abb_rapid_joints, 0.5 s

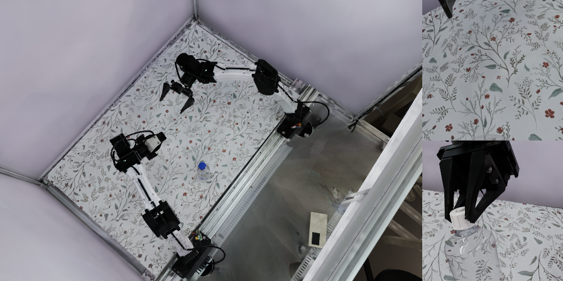R joints 24 128 107 -3 -71 -29, 438 -30 245, -10 98 -14, 99 12 11, 98. L joints -20 118 106 -52 59 82, 389 107 221, -7 -88 -47, -91 25 -34, 27. Camera -31 298 1497, 18 -23 -95, -79 -62 0
T_ROB_R: MoveAbsJ [24.0,128.1,106.6,-3.0,-70.7,-28.9], vmax, fine, tool0;
T_ROB_R: g_MoveTo 98.4;
T_ROB_L: MoveAbsJ [-19.7,118.0,105.7,-51.6,59.1,81.8], vmax, fine, tool0;
T_ROB_L: g_MoveTo 26.6;

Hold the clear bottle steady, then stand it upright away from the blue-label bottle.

T_ROB_R: MoveAbsJ [32.8,141.0,114.4,-11.2,-58.3,-45.7], vmax, fine, tool0;
T_ROB_L: MoveAbsJ [-18.0,121.8,113.1,-64.8,64.4,92.7], vmax, fine, tool0;
T_ROB_L: g_MoveTo 16.2;
